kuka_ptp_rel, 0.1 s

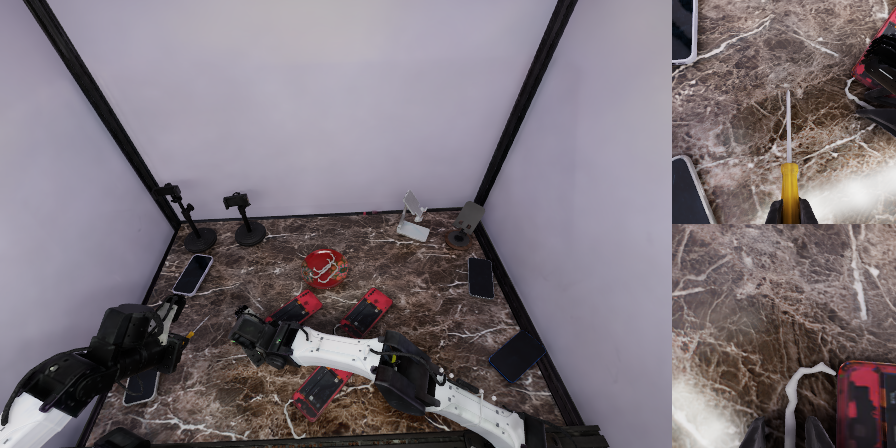R joints 73 154 134 -35 17 20, 271 186 18, 46 42 -78, 68 -73 1, 24. L joints -21 47 42 -51 -4 -5, 213 327 155, 54 -15 -83, -27 -96 0, 11. Camera -63 -41 826, 68 0 -73, -3 -100 -3

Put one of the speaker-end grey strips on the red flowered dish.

R: PTP_REL {A1 -0.01, A2 -0.05, A3 -0.09, A4 0.04, A5 0.01, A6 0.00}
L: GRIP(0.0)
